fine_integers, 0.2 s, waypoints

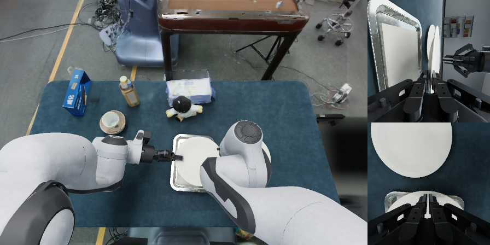R 428 -179 114, 0 0 -100, -100 -5 0, 5. L 433 6 98, -2 -95 -31, 0 -31 95, 7. Camera 247 -24 905, 40 2 -92, 4 -100 0
42843,-17853,11420,-22778,21630,19,509,43264,622,9754,18822,-77,-193,744

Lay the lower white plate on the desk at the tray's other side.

42680,-18295,12113,-22802,21692,128,547,43358,527,9984,18474,-100,-177,759
